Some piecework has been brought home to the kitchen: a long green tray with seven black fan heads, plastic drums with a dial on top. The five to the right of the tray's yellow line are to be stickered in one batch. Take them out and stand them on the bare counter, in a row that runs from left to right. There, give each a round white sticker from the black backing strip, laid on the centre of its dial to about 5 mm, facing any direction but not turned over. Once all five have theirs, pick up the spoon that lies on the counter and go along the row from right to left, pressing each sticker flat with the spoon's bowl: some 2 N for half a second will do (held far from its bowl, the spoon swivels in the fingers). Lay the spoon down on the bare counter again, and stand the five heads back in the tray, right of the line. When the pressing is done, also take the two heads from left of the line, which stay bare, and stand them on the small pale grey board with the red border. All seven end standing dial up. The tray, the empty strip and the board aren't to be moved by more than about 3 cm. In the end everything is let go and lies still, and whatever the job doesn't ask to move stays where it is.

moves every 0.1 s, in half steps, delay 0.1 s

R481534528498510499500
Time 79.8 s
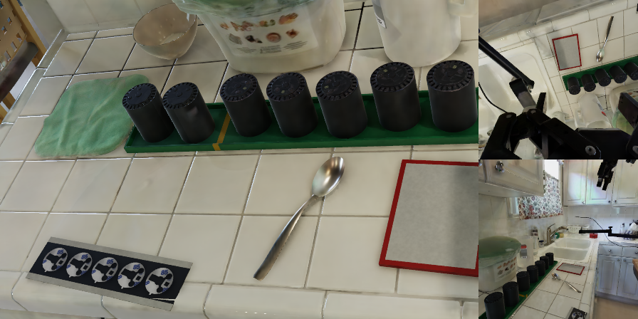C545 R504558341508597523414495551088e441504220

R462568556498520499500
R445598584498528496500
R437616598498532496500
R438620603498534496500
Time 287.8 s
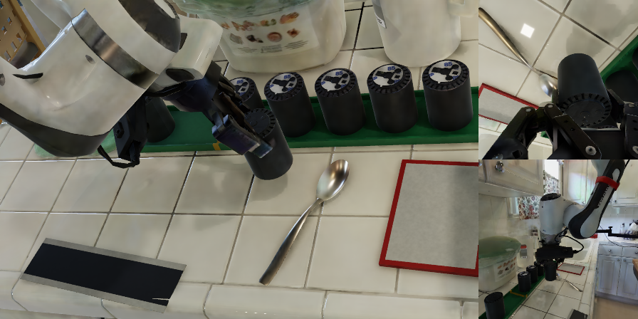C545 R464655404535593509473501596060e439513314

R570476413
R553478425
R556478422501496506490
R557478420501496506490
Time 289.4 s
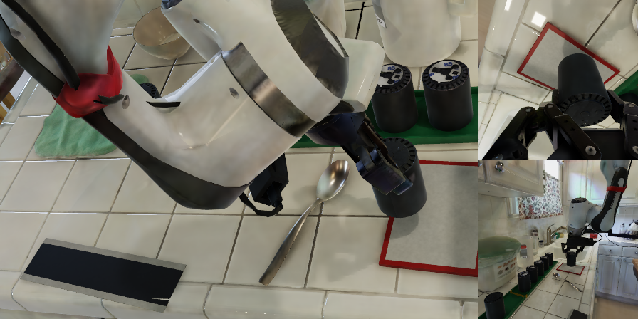C545 R504654378535593509474501596060e453506308

R526496444501496506490
R511514453499496507490
R497528465499494507490
R489530471499494504490
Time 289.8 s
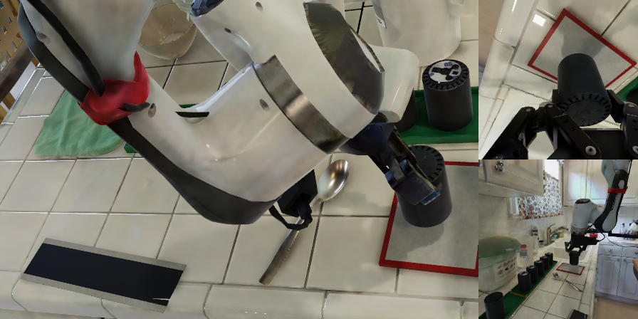C545 R510655374535593509473500596060e456506308

R487536475499496504490
R487534477
R488530480
R489524484
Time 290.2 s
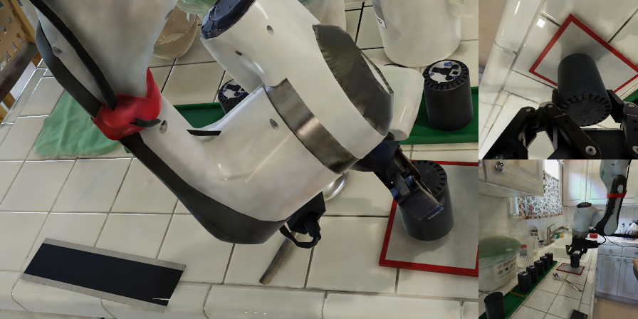C545 R510660372534593510471501596060e455509312

R493520487
R493518489
R495518491
R495514491
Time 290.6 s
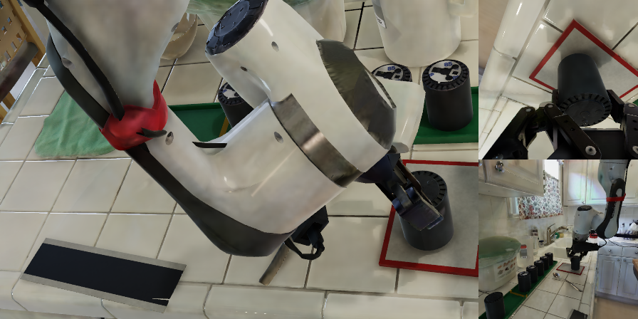C545 R509663372534594509470501596060e454511315

R496512489
R496506489
R493506487
R493506487
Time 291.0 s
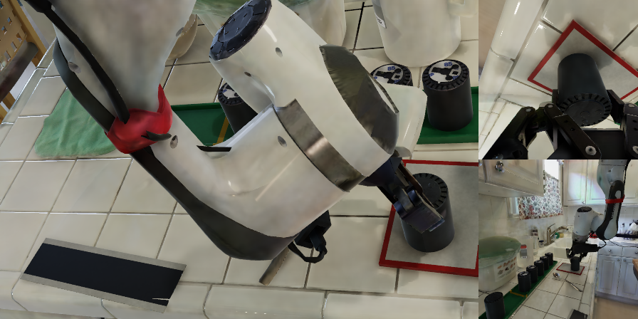C545 R510665372534594510470501596060e454512317

R493506487
R493506487
R493506487
R493506487
R493506487
R493506487
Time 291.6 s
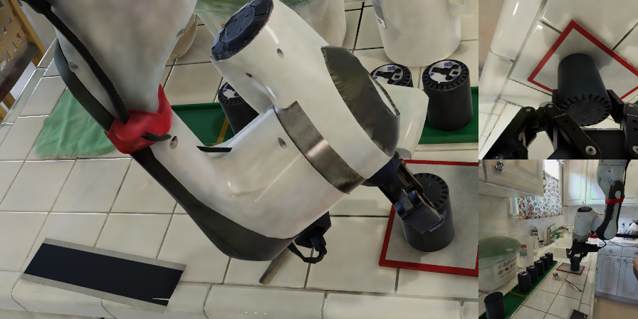C545 R510665372534594510472500596060e454512317

R490506487
R490506487
R490506487
R490506487
R495500491499500502528
R496496495499498502528
R495456491499498502528
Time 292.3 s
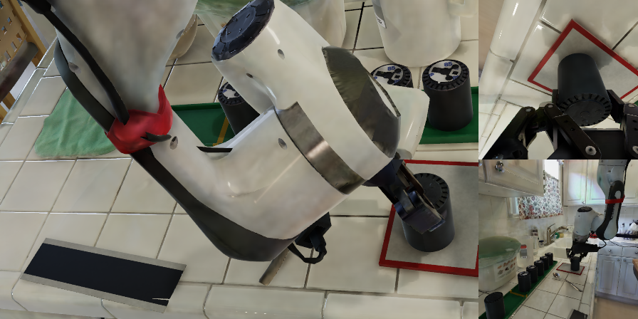C545 R510665372533594510472499596064e454512316

R491412488499498502521
R464404510499498502512
R434408530
R401432550
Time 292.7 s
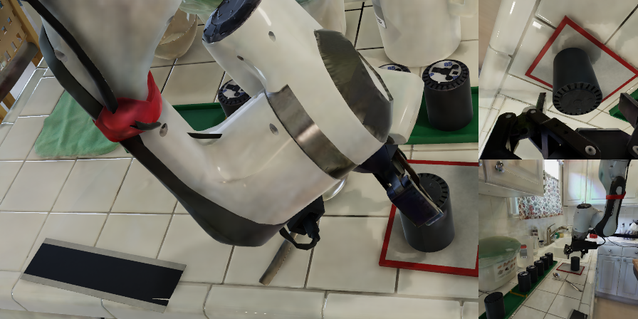C545 R508659375533594511472499596089e454509313

R383456563
R378472575
R382480583
R390484587
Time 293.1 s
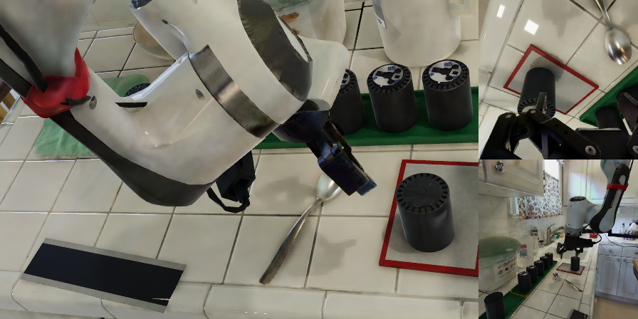C545 R490654385531594512470498595089e450506308

R395486590496502495500
R398490593496502495500
R398492596496502495500
R397492597496504495500
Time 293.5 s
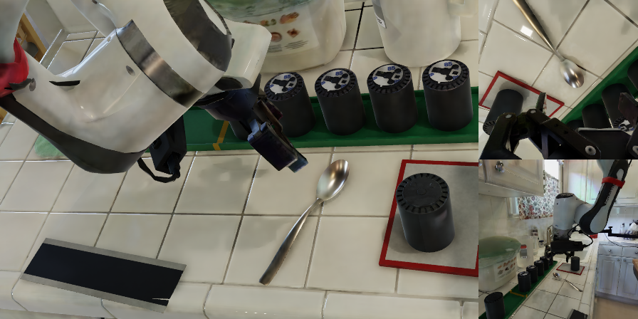C545 R472653398530595512470498595089e444509311

R397490597495504494500
R397490600496502492500
R396488602498502493500
R395488603498502493500
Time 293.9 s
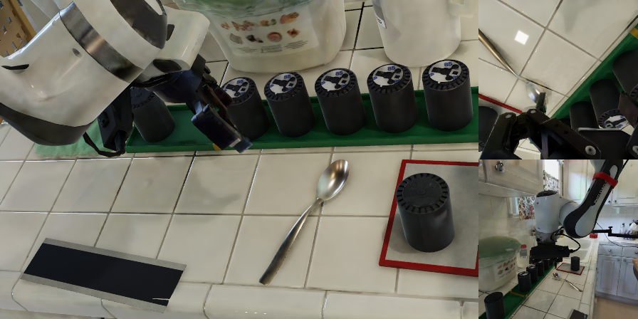C545 R454654411530595511470498595089e438515316

R395488603498502493500
R394486605498502493500
R392486606498502493500
R391484608498502493500
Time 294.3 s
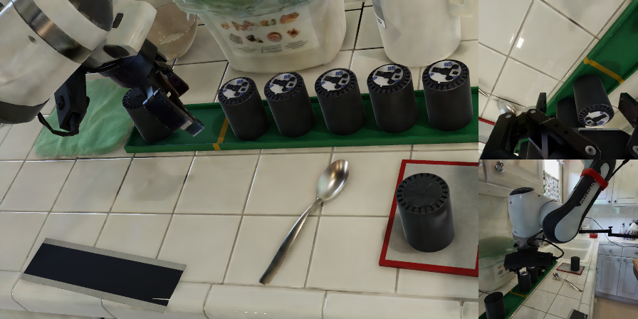C545 R437654424530595511470499595089e432524322

R391484611499502494500
R390490612499502494500
R389494611499502494500
R421494586501502493500
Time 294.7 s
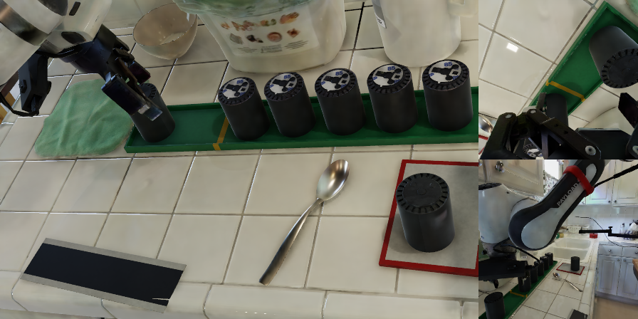C545 R420655438530595510470499595089e427536328

R455490558501502493500
R483484535501502493500
R496474522499502494500
R501466516
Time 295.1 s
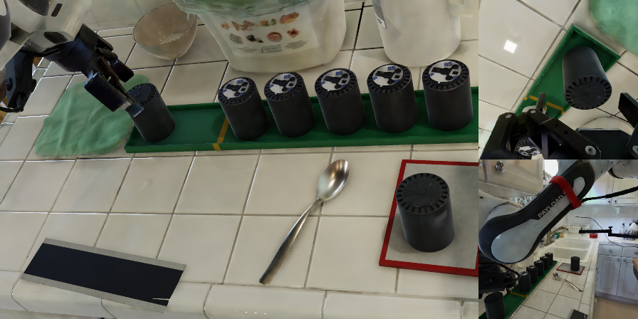C545 R412659445531595510470500595089e425548332

R503462512
R504466508
R503480502
R504492498
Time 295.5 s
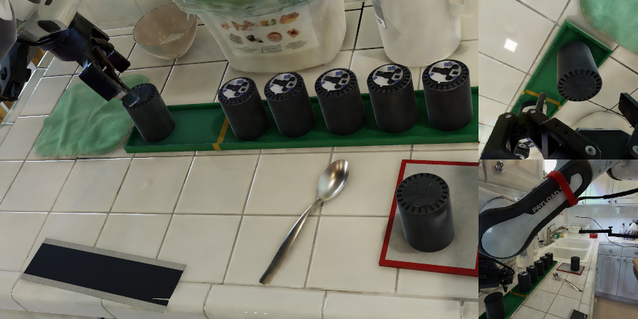C545 R412654447532594510471500596089e425550333

R502500494
R501502496
R501502496
R501502496
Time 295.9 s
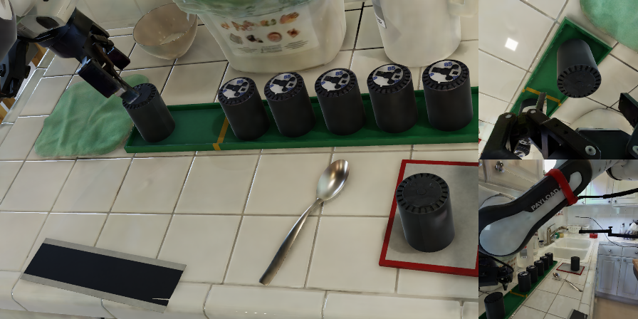C545 R412654447532594509472500596089e425550333

R501502496
hold
hold
hold
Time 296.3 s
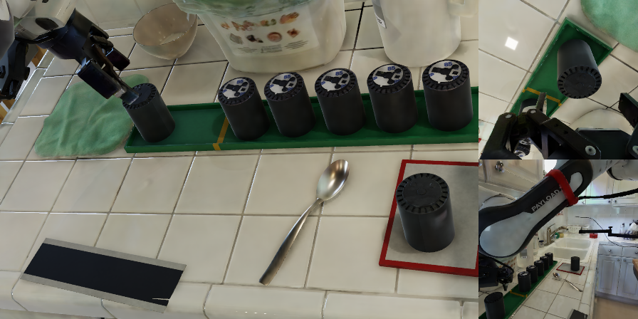C545 R412654447533594509471501596089e424550333

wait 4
R497496500
R497526500
R497556500
R499584502
R498578506
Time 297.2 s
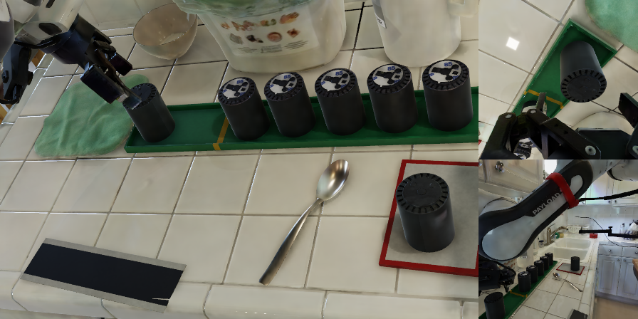C545 R413657446533594509471501596089e424551333

R497562508
R495536514
R492516517
R492506519
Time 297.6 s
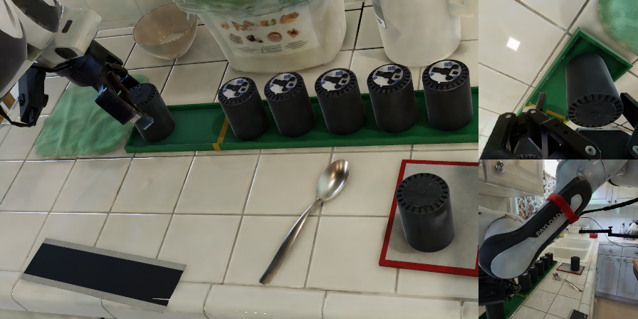C545 R413666444533594508470503595089e424555334

R494504518
R494504518504502501460
R495504516504502501460
R495504516504502501460
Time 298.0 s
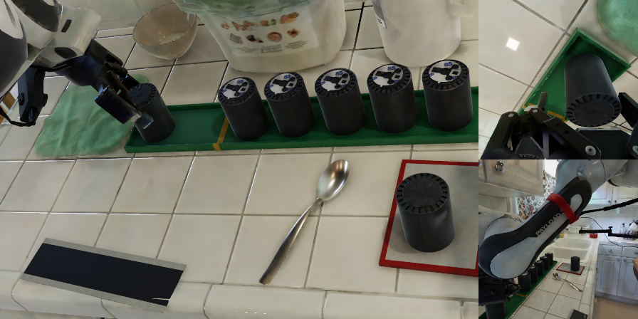C545 R413666445533594508470502595081e424555334

R496504515504502501460
R499506512503502500460
R498506509503504500460
R498466509503504500460
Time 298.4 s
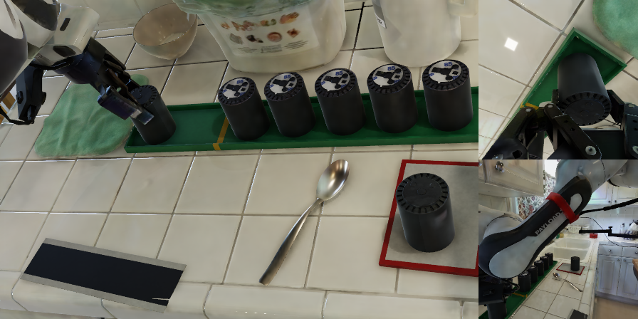C545 R412665445533594509470501595061e424555334

R499428507503502500460
R516420482500500500490
R534420450498496499490
R550430420497494498490
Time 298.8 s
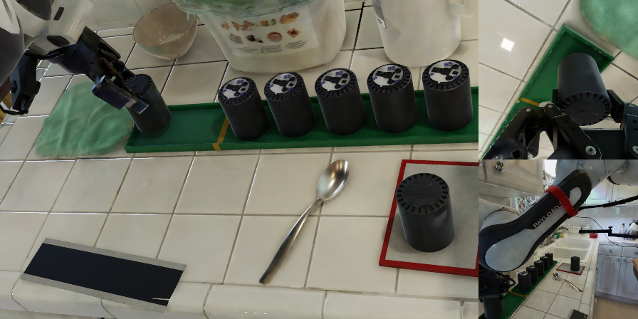C545 R412658447532594511471498596060e424550333

R545450419497492498490
R553464409496492499490
R562476404496490499490
R573480400497488498490
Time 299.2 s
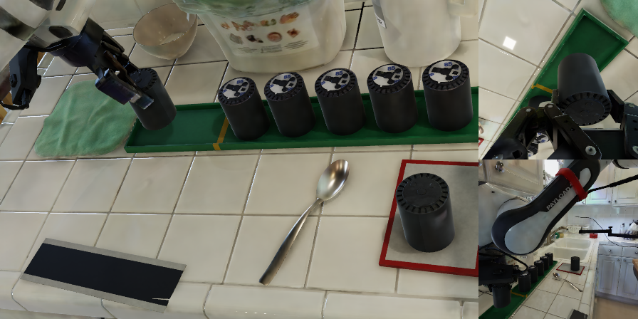C545 R418654441531594512470498595060e425540329

R562480414497488498490
R562478414497488498490
R565478416496488499490
R573478412497486500490
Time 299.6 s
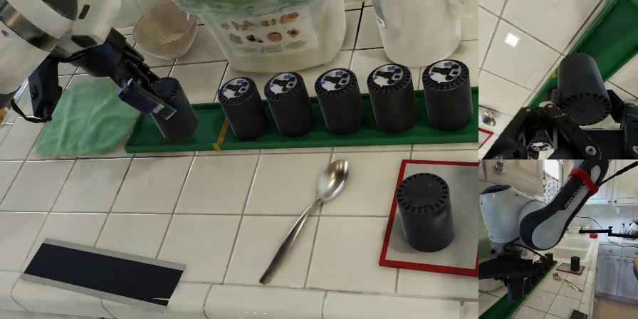C545 R428655433532594512467499594060e428531325

R559478427497488500490
R562478427497488500490
R566480427497486500490
R576480425499486502490
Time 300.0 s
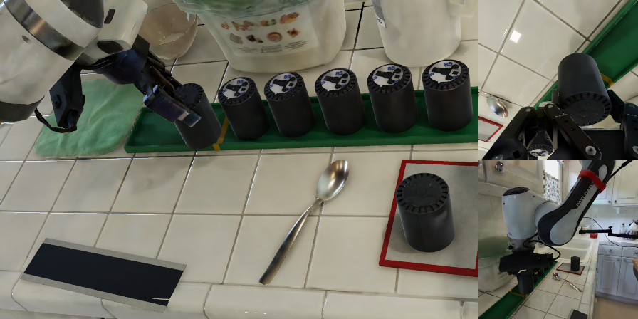C545 R438654425532594513464500593060e431524322

R561482434499488502490
R563482435499488502490
R566480435499486502490
R573482432499484502490
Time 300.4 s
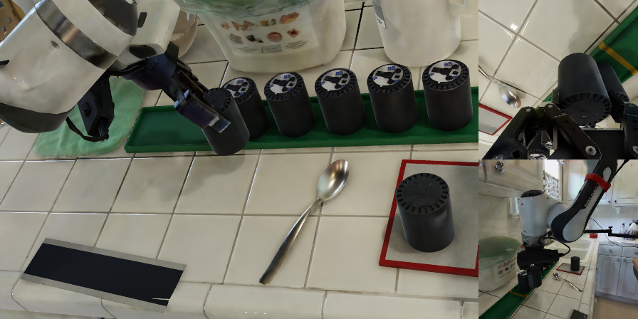C545 R449654419532594514462499592060e435519319

R558482441499486502490
R561482441498486503490
R564482441498486503490
R573482438499486502490
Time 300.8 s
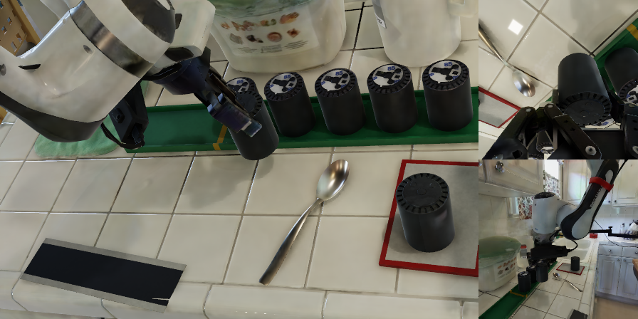C545 R460654414531594515458500591060e439516317

R557482446499488502490
R557484446499486502490
R560484445498486503490
R570484443498484503490
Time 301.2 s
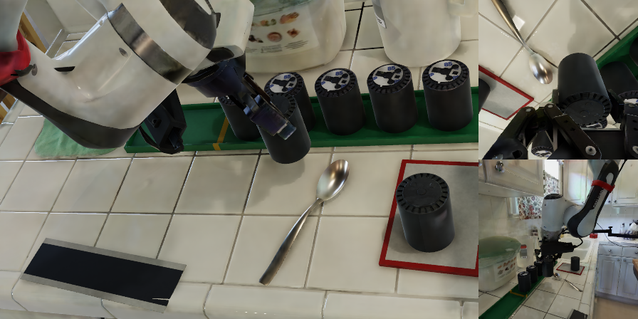C545 R471654409531594516456500590060e443513316

R556484450499486502490
R558484451499486502490
R559484450499486502490
R566486447499486502490
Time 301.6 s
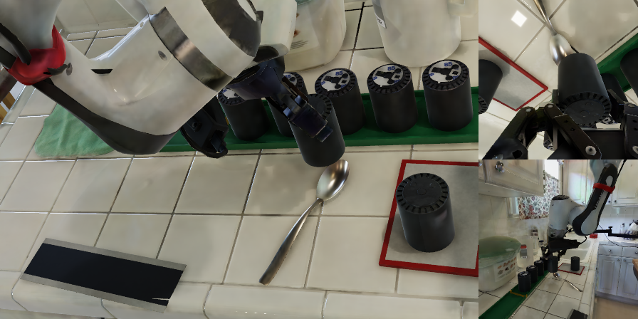C545 R483653404531594516453500588060e448511315

R553486455499486502490
R556486454500486503490
R558486454500486503490
R566486450500486503490
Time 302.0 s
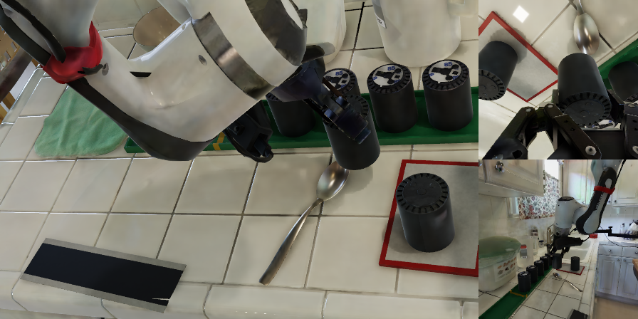C545 R494653400531594517450500587060e453510314

R551486456499486502490
R553488458499486502490
R555490459499486502490
R563492458500484503490
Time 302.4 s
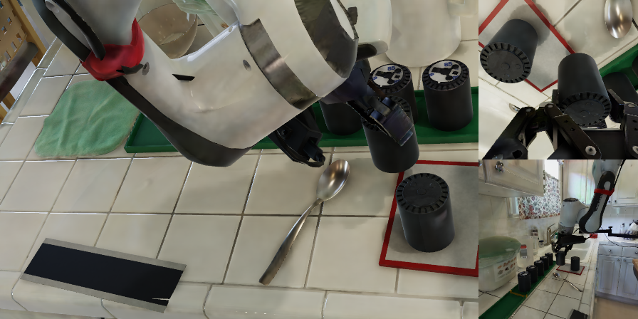C545 R507653395530594518447501585060e459510314

R547492463500486503490
R545498464499484504490
R540502468499482504490
R524502476500484503490
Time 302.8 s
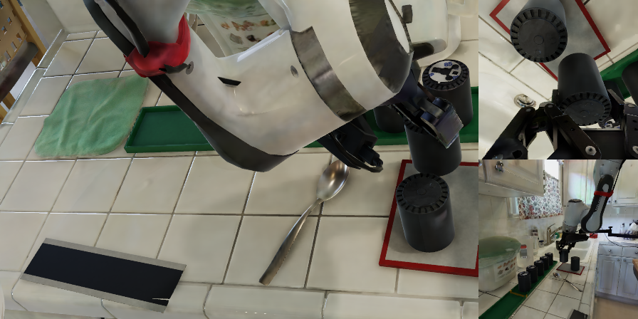C545 R517654391530594519445501583060e464510313

R508516481500488503490
R489530489500490503490
R476532494500490503490
R475536496500490503490
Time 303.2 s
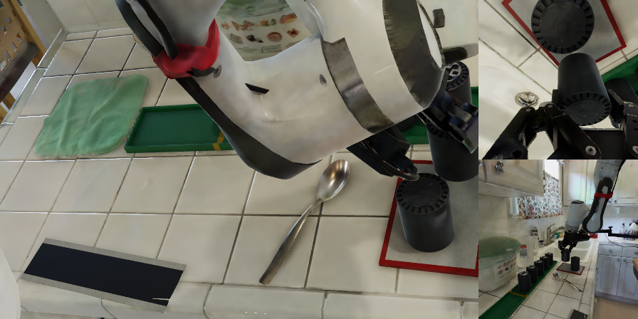C545 R522655389529594520443501582060e468511314

R480534497500492503490
R484530498500494503490
R484526501500494503490
R486522505
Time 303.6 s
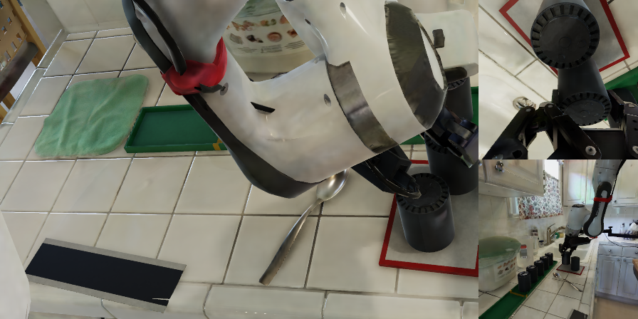C545 R521660388528594520442501581060e468513317

R488520506
R488522506
R488520506
R488518506
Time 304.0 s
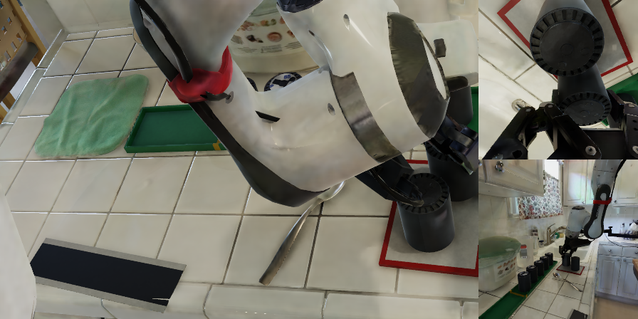C545 R521663388528594520441501581060e468515319

R488512506
R488506506
R486504505
R486504505
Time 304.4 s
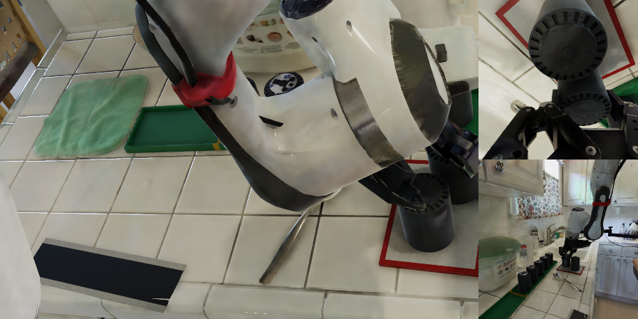C545 R521665388528594520440501580060e468516320

R488504503
R489504501
R490504500
R491504498
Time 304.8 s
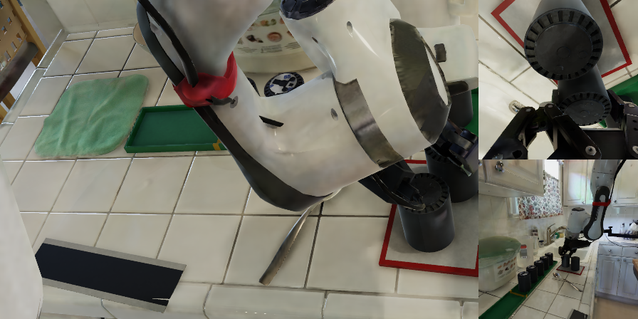C545 R521664389528594521440500580060e469516320

R490504497
R490504497
R490504497
R491504495
R492504494
R494504495
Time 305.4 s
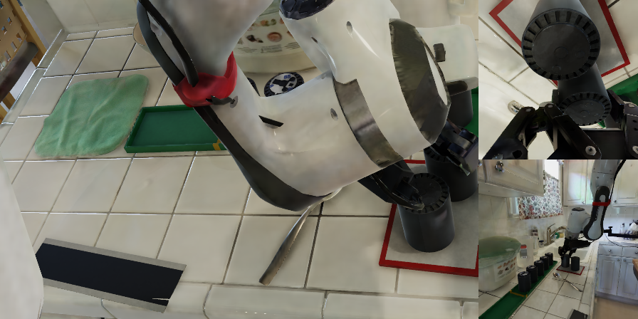C545 R520664389527594521440499580060e469516320

R494504495
R495500496497500500528
R497496498498498499528
R495452496498498499528
R498406493498500499521
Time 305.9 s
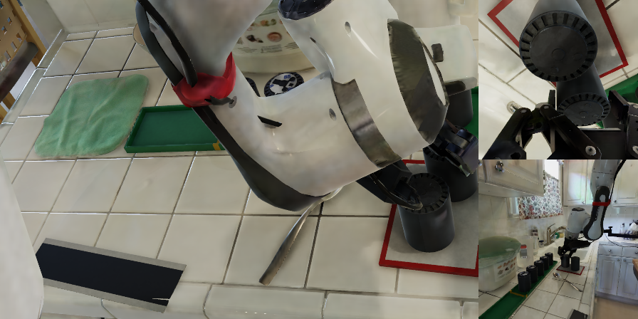C545 R519664390527594522440499580076e469515318

R482372494498500499512
R463352489
R423370486
R390396485
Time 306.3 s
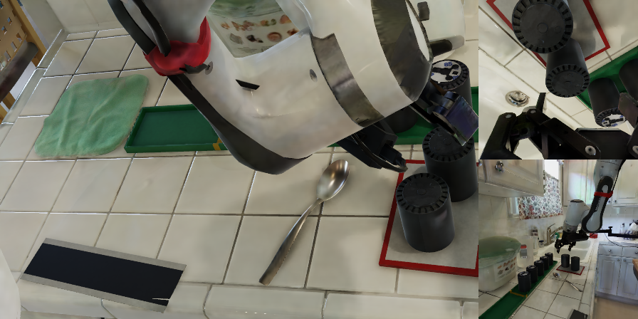C545 R517651393528593523440498580088e467509312

R409436477494502501500
R445464473494504501500
R488482470496504499500
R510490470494504498500
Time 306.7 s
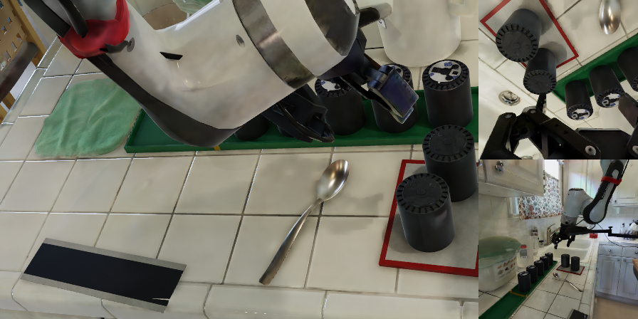C545 R503642395526594523438498579088e462502303

R515490474494504498500
R511490476
R505488481
R500490487
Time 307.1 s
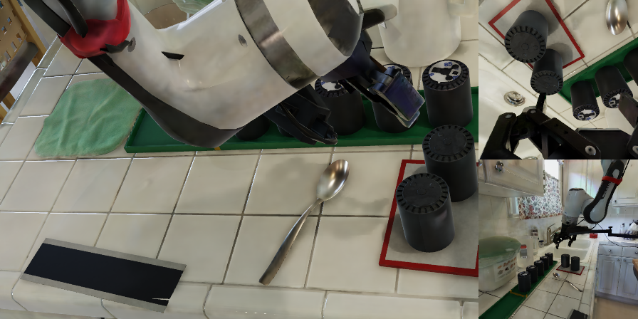C545 R505641392527594521440500580088e462501301

R496492492
R497496498
hold
hold
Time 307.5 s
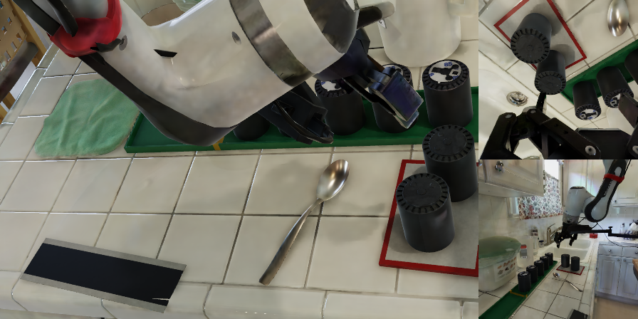C545 R504640391527594520440500580088e462501300

R503502502
R503502502
R503502502
R503502502
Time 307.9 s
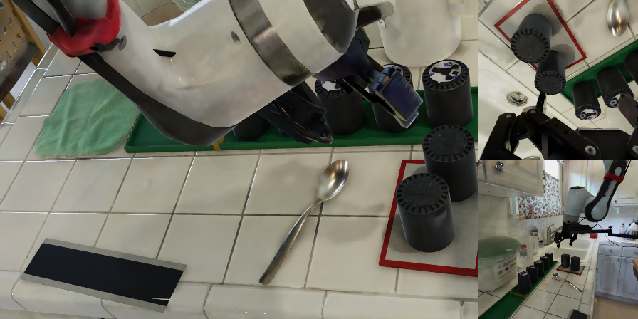C545 R504640391527594520440500580088e462500300

R503502502
R503502502
R503502502
R503502502
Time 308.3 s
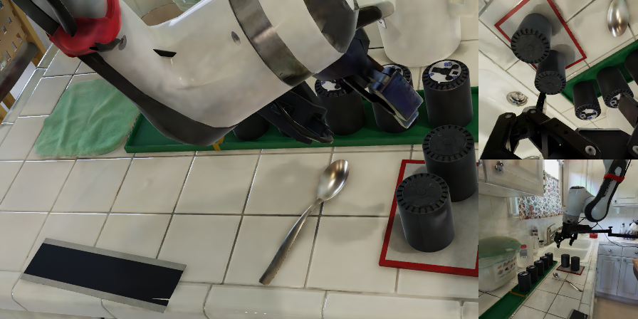C545 R504640391527594520440500580088e462500300

R503502502
R502502501
R500502503
R500502503
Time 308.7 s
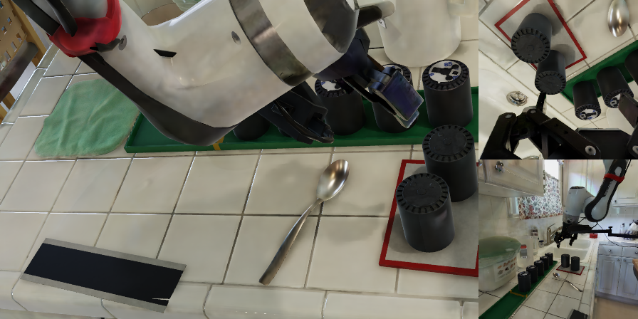C545 R504640391527594520439500580088e462500300

R500502503
R500502503
R500502503
R500502503
done
